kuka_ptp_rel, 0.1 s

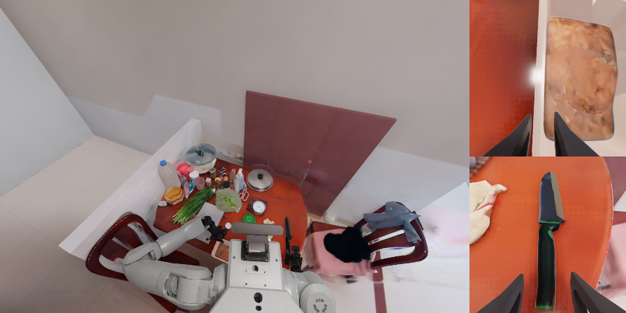R joints 53 -5 -8 132 -11 -25 -3, 284 -289 81, 81 -6 -58, -9 -100 -1, 44. L joints 21 63 -56 -110 10 14 66, 333 175 67, -31 -54 -78, -94 29 17, 22. Camera -97 57 1383, 69 4 -72, 6 -100 -1

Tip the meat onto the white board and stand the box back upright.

R: PTP_REL {A1 0.01, A2 0.00, A3 0.00, A4 -0.05, A5 0.01, A6 0.04, A7 0.01}
R: GRIP(45.3)
L: PTP_REL {A1 -0.01, A2 0.03, A3 -0.01, A4 -0.02, A5 0.01, A6 0.06, A7 0.00}
L: GRIP(0.0)
